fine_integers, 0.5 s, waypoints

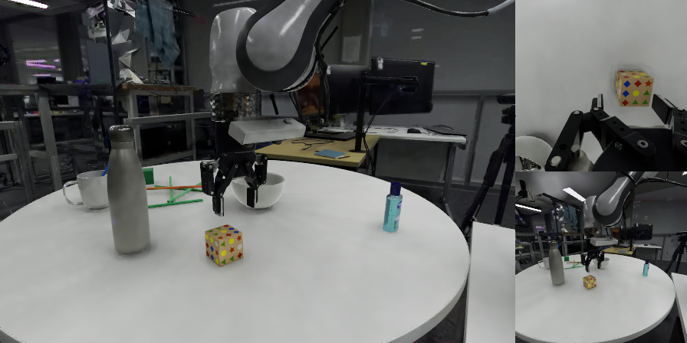R 536 200 98, -1 0 -100, 25 97 0, 71. Camera 186 601 306, 58 -78 -25, -80 -60 1
53593,20008,9800,-3953,-31118,60,7110

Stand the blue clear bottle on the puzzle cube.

46061,9385,13888,4423,-31063,17,7203
